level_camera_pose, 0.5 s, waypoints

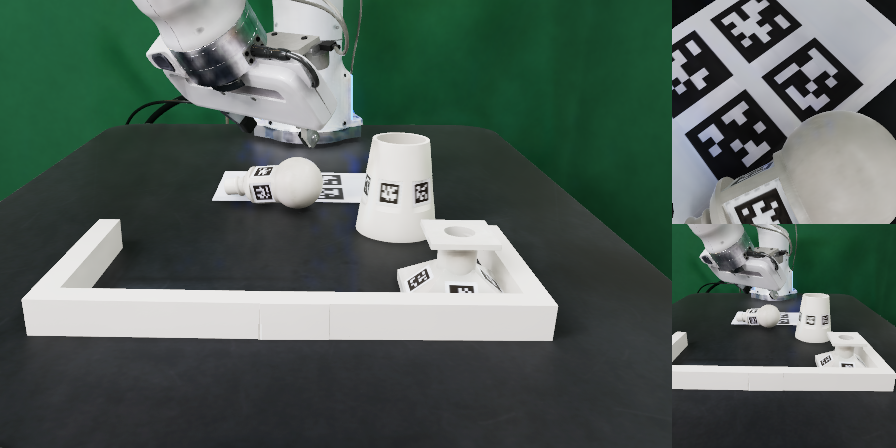R -63 153 720, 39 77 51, 78 1 -62, 79. Camera 249, 1 35 94, 100 -3 0
R484538430539577551578501438079

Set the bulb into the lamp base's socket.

R484545430568570521530500404079
